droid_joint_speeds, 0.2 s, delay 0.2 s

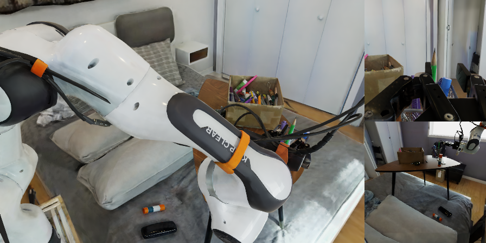R joints -32 19 -6 -121 125 105 37, 670 -273 159, 95 27 14, 27 -96 -1, 34. Camera 131 -523 575, 47 66 -58, 81 -59 -2

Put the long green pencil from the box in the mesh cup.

[-0.02, -0.15, -0.03, -0.05, -0.06, 0.01, 0.07, 0.40]
